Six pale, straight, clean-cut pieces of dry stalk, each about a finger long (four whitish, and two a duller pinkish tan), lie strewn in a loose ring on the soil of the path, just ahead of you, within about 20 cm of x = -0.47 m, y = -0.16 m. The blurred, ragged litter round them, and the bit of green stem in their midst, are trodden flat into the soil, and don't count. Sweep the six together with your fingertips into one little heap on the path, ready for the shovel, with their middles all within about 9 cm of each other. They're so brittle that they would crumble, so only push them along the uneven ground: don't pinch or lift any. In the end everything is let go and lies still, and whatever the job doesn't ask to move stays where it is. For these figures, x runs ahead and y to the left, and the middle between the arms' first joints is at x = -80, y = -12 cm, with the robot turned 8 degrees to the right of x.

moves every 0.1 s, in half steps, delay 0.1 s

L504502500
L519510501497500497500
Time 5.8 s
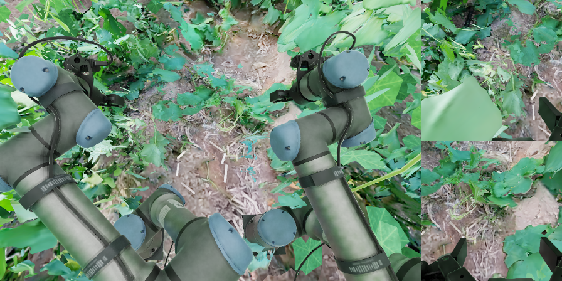C561 R567646371496588547600501505088 L417644365498588548600502501088

L540522502496498494500
L561534504492498493500
L581546501488496491500
L598552496486496491500
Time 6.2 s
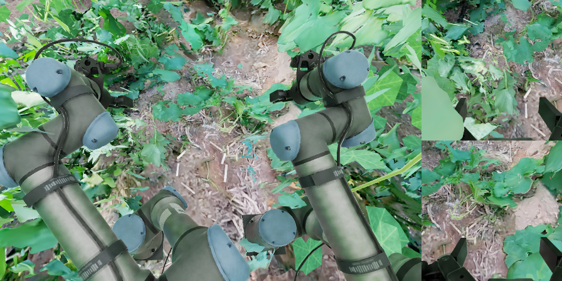C561 R567646371496588547600501505088 L424648365501589545600498502088

L609560488485496490500
L617564480484496492500
L625568470482494496500
L626568460484492498500
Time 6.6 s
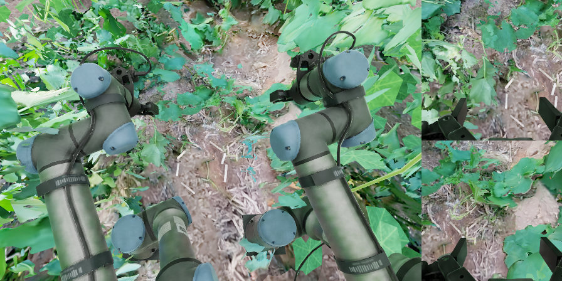C561 R567646371496588547600501505088 L444659362505593536600493505088

L625568451485492499500
L621568441489492502500
L615566434490492503500
L604562428493494506500
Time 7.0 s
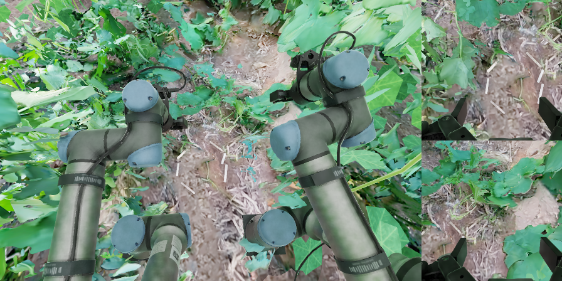C561 R567646371496588547600501505088 L467671353503596528599494511088

L591556428496494505500
L579552427498494506500
L567546431500494506500
L556540438500496504500
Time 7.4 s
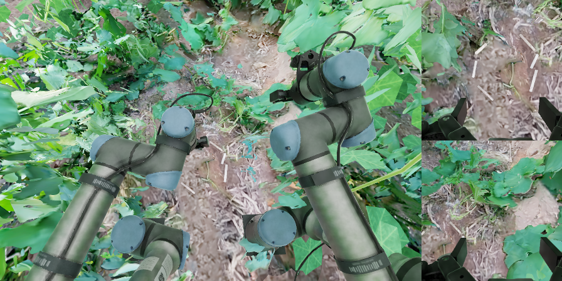C561 R567646371496588547600501505088 L483681340499597526599497515088

L543530448502496505500
L530522460
L517514477
L506508489
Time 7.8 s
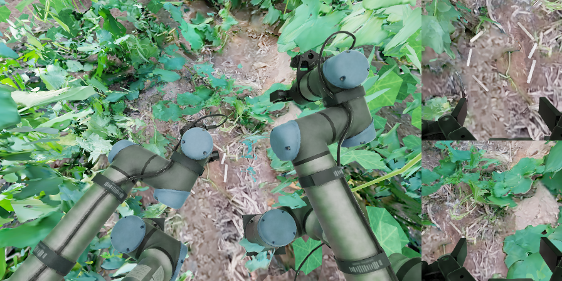C561 R567646371496588547600501505088 L491686331495596527599500517088

hold
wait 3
L499500502
L500502506500504500500
L500504513499508502500
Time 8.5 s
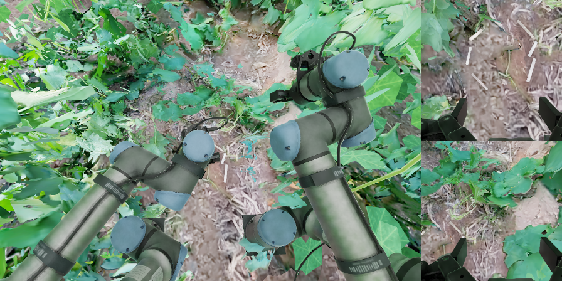C561 R567646371496588547600501505088 L491687330495596527599500517088

L499508519497512503500
L497512525494516504500
L497512531494520504500
L495516537492526504500
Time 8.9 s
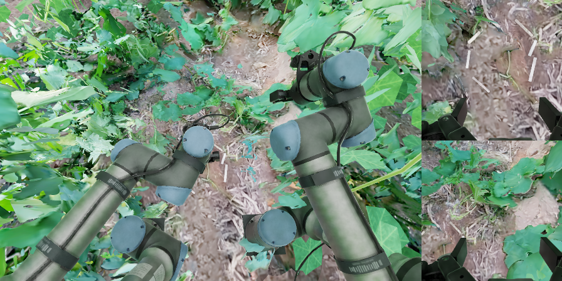C561 R567646371496588547600501505088 L491689333496597525600502509088

L493518540492528505500
L491520546492530505500
L488520549492532505500
L485522552492536504500
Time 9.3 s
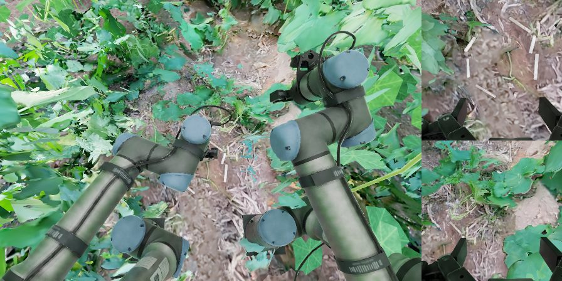C561 R567646371496588547600501505088 L490692340496598520599506491088

L481524555490538503500
L481528557491538501500
L477530560491538501500
L474530558494540500500
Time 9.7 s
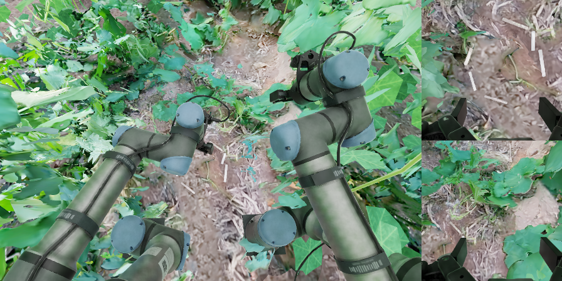C561 R567646371496588547600501505088 L486697350499599515594506467088

L471530560494540500500
L467530558494540498500
L466530558494540498500
L464530555497540497500
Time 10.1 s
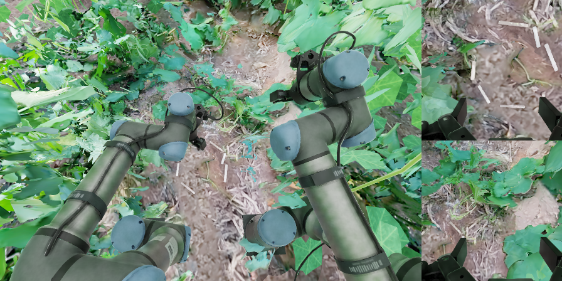C561 R567646371496588547600501505088 L481703360503599511583504444088

L465530553497538497500
L461530552499536497500
L461530547499534497500
L462528543500532496500
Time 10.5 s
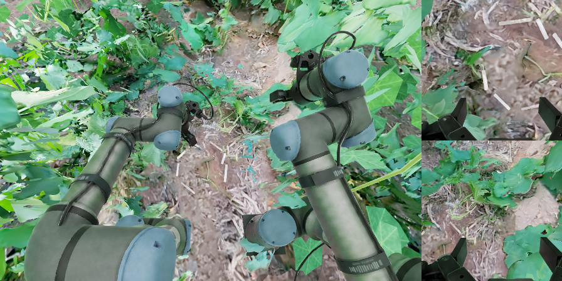C561 R567646371496588547600501505088 L474709370507599508567502426088

L466526540500530496500
L467522537500528496500
L469520531501524496500
L473518526501520496500
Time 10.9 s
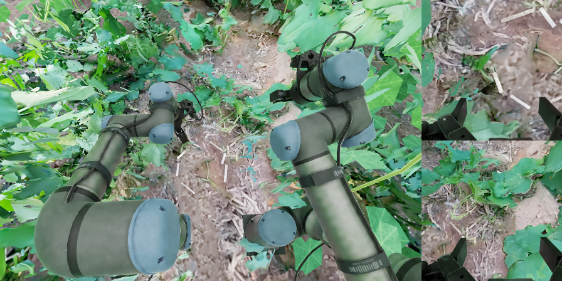C561 R567646371496588547600501505088 L468714376510599506552500414088

L480514520501516496500
L484512513501512498500
L489506511501506498500
L495502507
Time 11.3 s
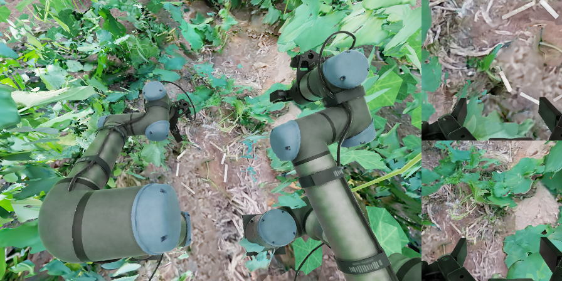C561 R567646371496588547600501505088 L464716379513599506543500410088

hold
hold
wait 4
L496512500500510504460
L490522498501520509460
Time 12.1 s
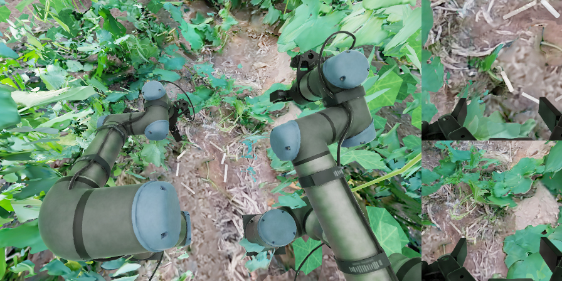C561 R567646371496588547600501505088 L464716380513599506542500409088

L488530498501526513460
L489532496501526513462
L491534496500526513477
L491532496500526513488
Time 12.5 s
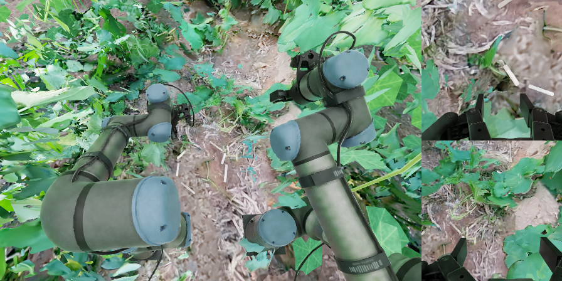C561 R567646371496588547600501505088 L462721380506600505528503404043

L493532497500524513500
L493532497500526513500
L495534496498526512500
L495534496498526512500
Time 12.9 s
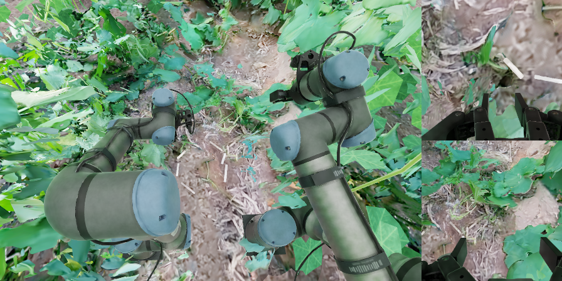C561 R567646371496588547600501505088 L460727380499600504512505401035

L495534496498526512500
L494532498498526512500
L494532498496526511500
L494532498496524511500
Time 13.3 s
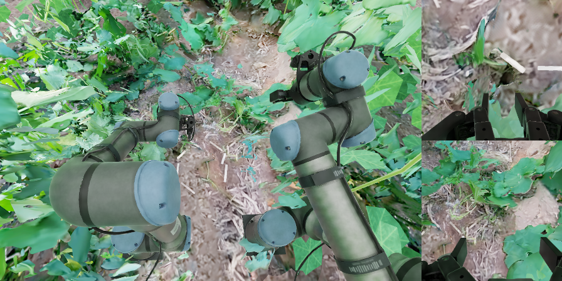C561 R567646371496588547600501505088 L459733380493600504495503400035

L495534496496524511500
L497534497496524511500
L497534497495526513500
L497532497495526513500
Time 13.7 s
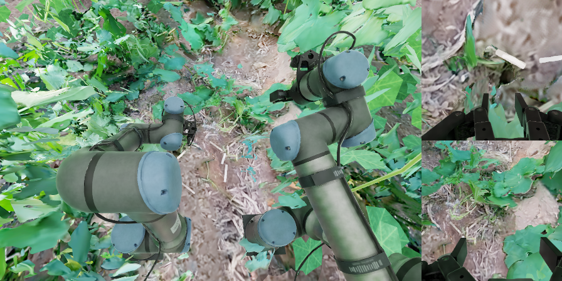C561 R567646371496588547600501505088 L458738380486599503480500402035

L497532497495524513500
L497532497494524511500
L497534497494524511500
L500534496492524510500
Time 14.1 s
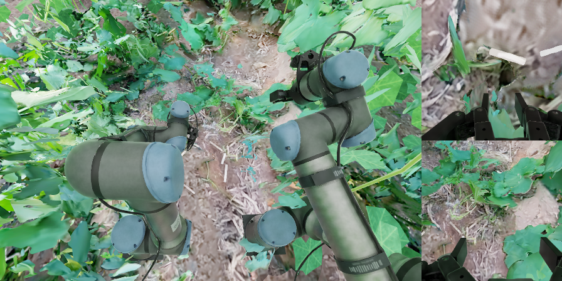C561 R567646371496588547600501505088 L457744380479598502465495406035

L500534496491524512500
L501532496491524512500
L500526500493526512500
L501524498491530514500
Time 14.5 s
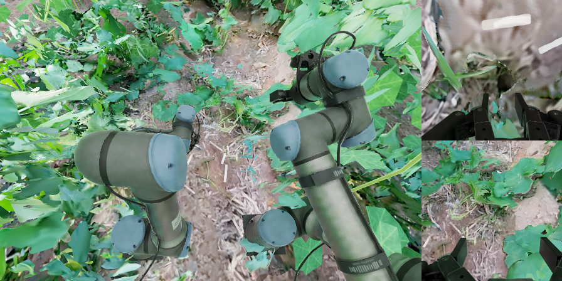C561 R567646371496588547600501505088 L457750379473596501452487413035

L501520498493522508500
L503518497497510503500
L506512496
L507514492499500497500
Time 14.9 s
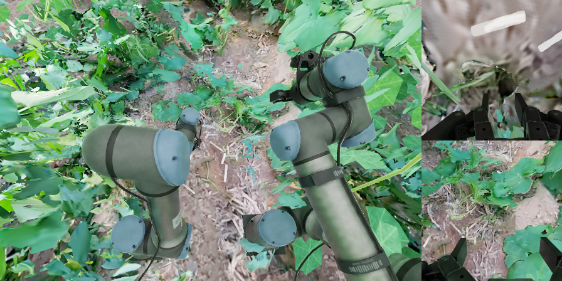C561 R567646371496588547600501505088 L457753379469595501443482420035

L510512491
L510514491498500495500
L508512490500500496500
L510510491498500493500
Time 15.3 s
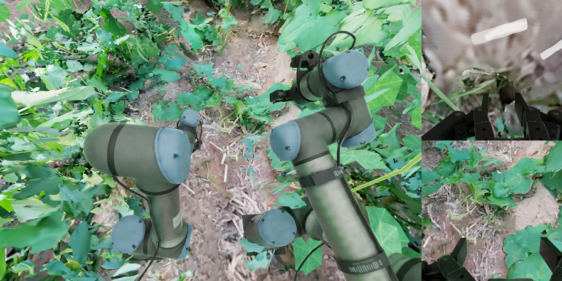C561 R567646371496588547600501505088 L459755378471596500443483420035

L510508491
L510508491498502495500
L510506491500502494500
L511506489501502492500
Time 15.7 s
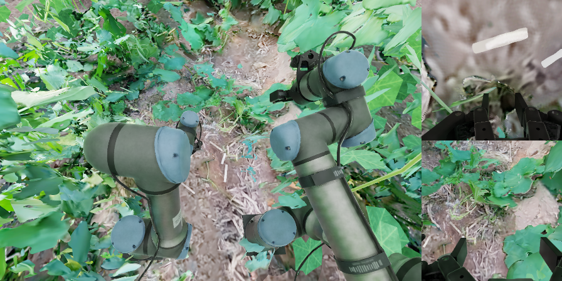C561 R567646371496588547600501505088 L461757376474597500442484420035

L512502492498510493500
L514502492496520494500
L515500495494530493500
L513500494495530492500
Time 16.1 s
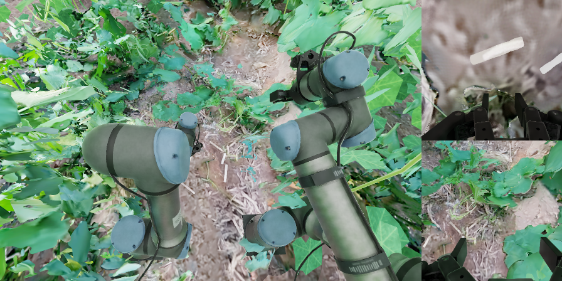C561 R567646371496588547600501505088 L463758375478598500435486425035

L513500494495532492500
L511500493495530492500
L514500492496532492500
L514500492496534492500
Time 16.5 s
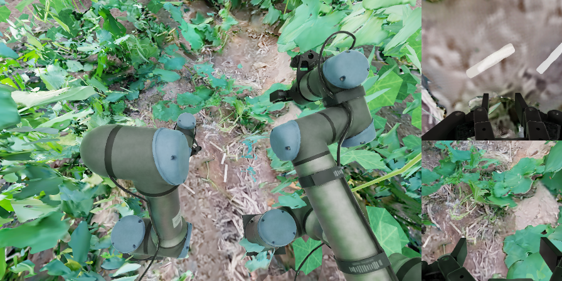C561 R567646371496588547600501505088 L465758374484599500421487440035

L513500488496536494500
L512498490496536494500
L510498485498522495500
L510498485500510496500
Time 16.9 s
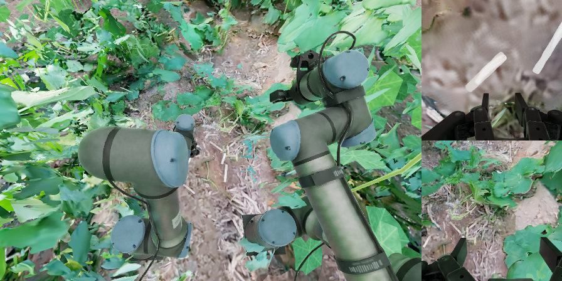C561 R567646371496588547600501505088 L468758372488599501409489459035

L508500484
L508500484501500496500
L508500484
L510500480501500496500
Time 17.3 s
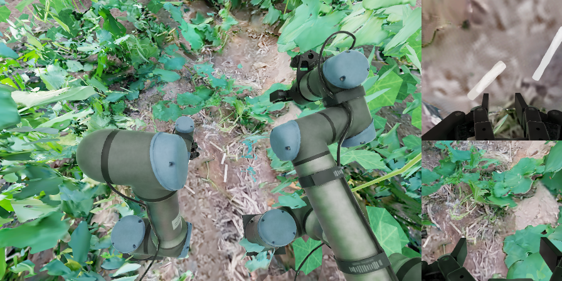C561 R567646371496588547600501505088 L469758370490600501408491461035

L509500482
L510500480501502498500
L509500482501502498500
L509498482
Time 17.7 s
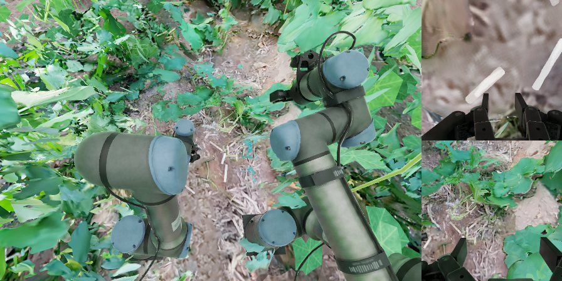C561 R567646371496588547600501505088 L470758367492600502408493462035

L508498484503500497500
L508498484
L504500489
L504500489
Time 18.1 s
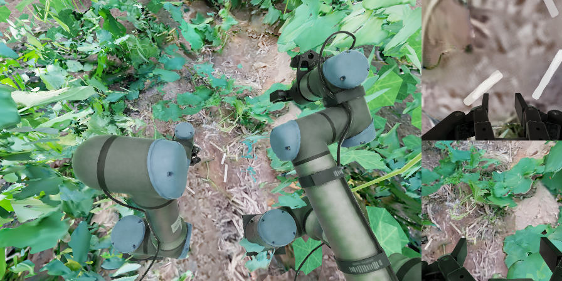C561 R567646371496588547600501505088 L472758364493600503408495462035

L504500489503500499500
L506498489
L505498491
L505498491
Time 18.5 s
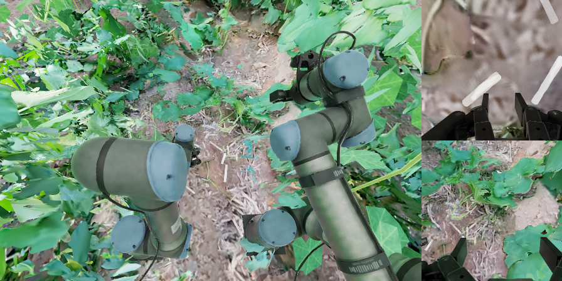C561 R567646371496588547600501505088 L472758363494600504408496462035

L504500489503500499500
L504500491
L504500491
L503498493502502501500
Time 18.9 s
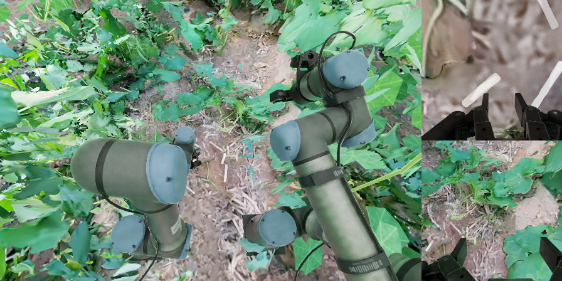C561 R567646371496588547600501505088 L473758361494600505408497462035

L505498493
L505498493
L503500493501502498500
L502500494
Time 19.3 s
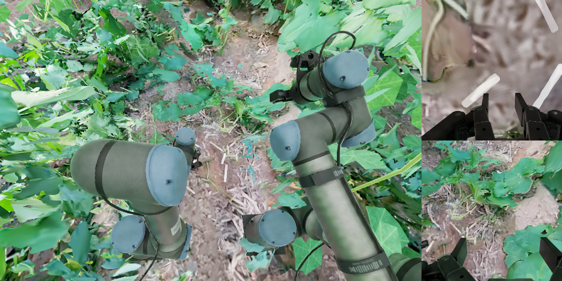C561 R567646371496588547600501505088 L474758360494600506407497462035

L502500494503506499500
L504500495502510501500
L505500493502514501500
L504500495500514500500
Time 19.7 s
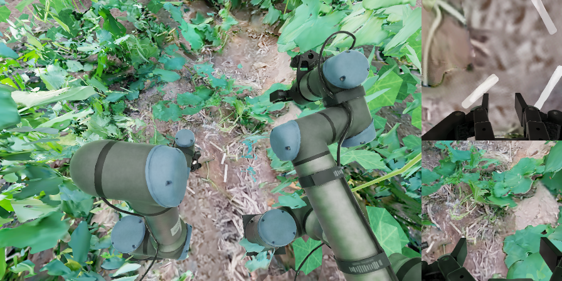C561 R567646371496588547600501505088 L474758360495600507406498466035

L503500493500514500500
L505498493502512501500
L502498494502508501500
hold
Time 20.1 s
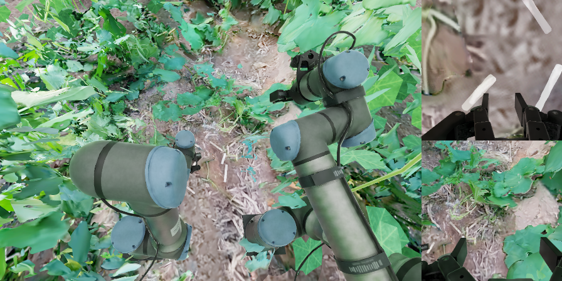C561 R567646371496588547600501505088 L475758359495600508403498474035

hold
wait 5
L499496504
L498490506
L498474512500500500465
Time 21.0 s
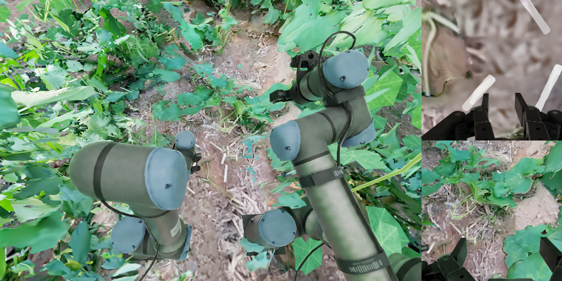C561 R567646371496588547600501505088 L475757359495600508403498475035

L496460516500500500465
L488470521499506504466
L480488520498510506480
L473502520497514507495
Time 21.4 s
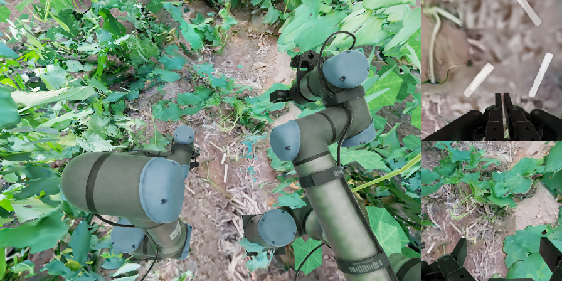C561 R567646371496588547600501505088 L473752361494600508403496477003

L473502520495512507500
L482502514496508505500
L482504514496508505500
L480504514498510506500
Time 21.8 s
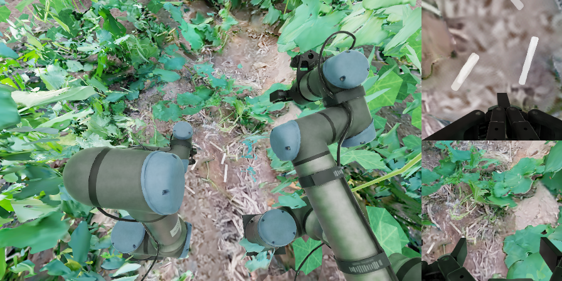C561 R567646371496588547600501505088 L469752364491599506402492483000

L473504520497514507500
L473504520497514507500
L482504514496508505500
L484506509495512507500
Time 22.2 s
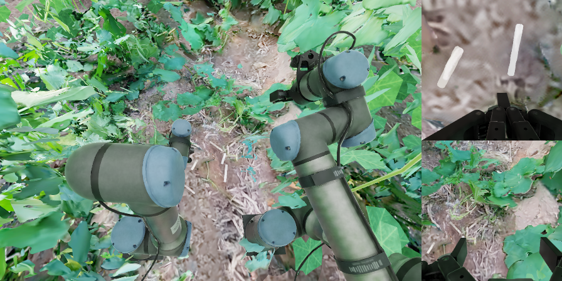C561 R567646371496588547600501505088 L465753367488599506401488491000

L485506507492520510500
L488510504495518509500
L496512500497508503500
L500512494
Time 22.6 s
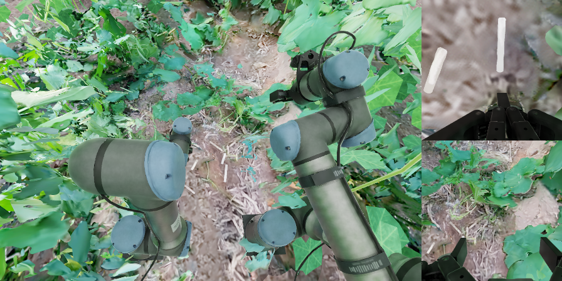C561 R567646371496588547600501505088 L462754369483599504401483501000

L502510490
L500508487
L500508487
L500508487
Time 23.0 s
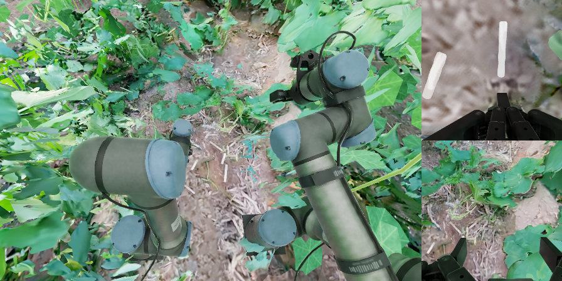C561 R567646371496588547600501505088 L462755367483599504401483501000

L502508488501500498500
L502506488
L501506485
L499502487502500501500
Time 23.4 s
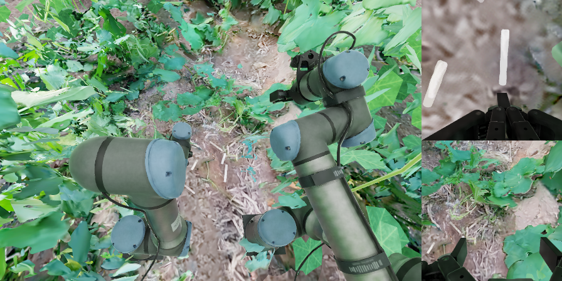C561 R567646371496588547600501505088 L462757365484599504401484501000

L499500487
L499500485
L502500484503500499500
L503500482
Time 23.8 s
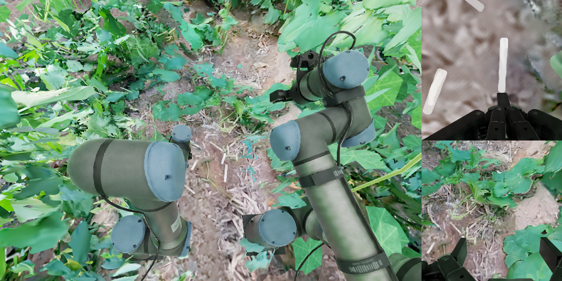C561 R567646371496588547600501505088 L462757362484599505401484500000

L502498484504500500500
L500500483
L500500483504500501500
L501500485504500500500
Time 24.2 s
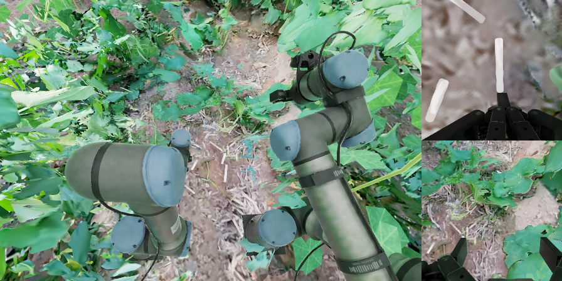C561 R567646371496588547600501505088 L462757359484598507401484500000

L502500484
L502500484
L500502483503502499500
L499502485
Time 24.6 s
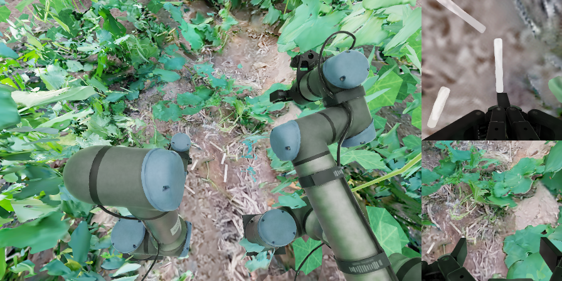C561 R567646371496588547600501505088 L462757356484598509401484500000

L499502485
L500502483500500500500
L501502481503500499500
L501502481
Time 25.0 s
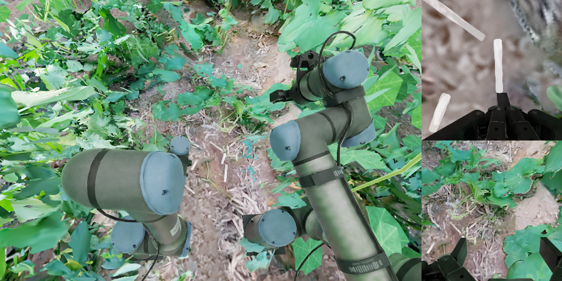C561 R567646371496588547600501505088 L462756354485598512401485500000

L501502481503500499500
L500504483
L500504483502500501500
L500504483502500501500
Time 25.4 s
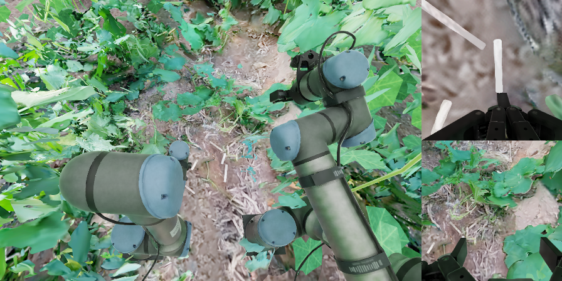C561 R567646371496588547600501505088 L462756352485598514401485500000

L501504481
L501504481502500501500
L501504481
L500504483502500501500
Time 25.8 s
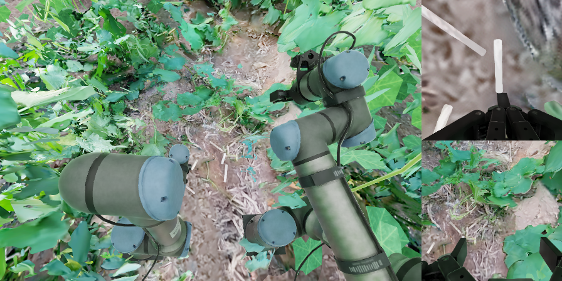C561 R567646371496588547600501505088 L462756350485598516401485499000

L499506485
L500500494
L501494498
L500478504
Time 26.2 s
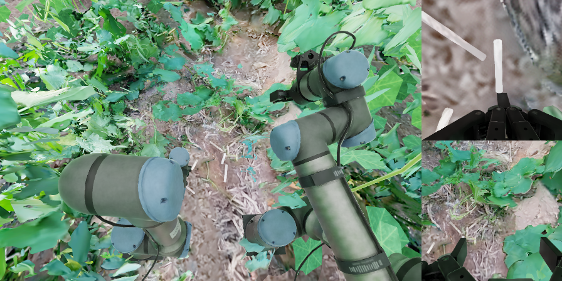C561 R567646371496588547600501505088 L462756348485597517401485499000

L501462513
L527448525492512499534
L554444533484524498534
L574442536479534499534
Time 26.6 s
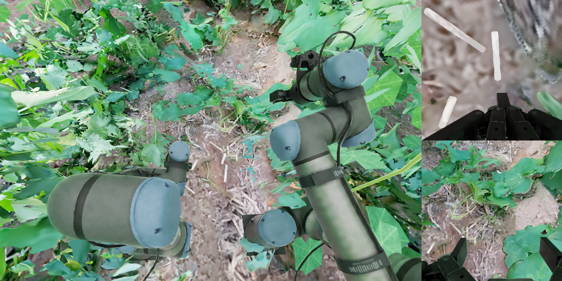C561 R567646371496588547600501505088 L464750351485598514401485503006

L571446533479534499523
L567450532477536498510
L563452530478534496500
L557460526478534496500
